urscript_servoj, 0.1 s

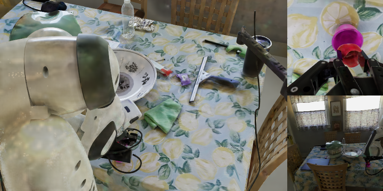R joints -4 11 -19 -158 34 184 -15, 374 -238 68, 20 -19 -96, 65 76 -1, 33. Camera -213 -7 966, 60 -33 -73, -49 -87 -1
servoj([-0.0665, 0.1921, -0.3329, -2.7496, 0.5998, 3.2102, -0.2624])
rq_move(159)

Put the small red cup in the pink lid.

servoj([-0.0950, 0.1703, -0.3130, -2.7724, 0.5948, 3.2123, -0.2768])
rq_move(255)
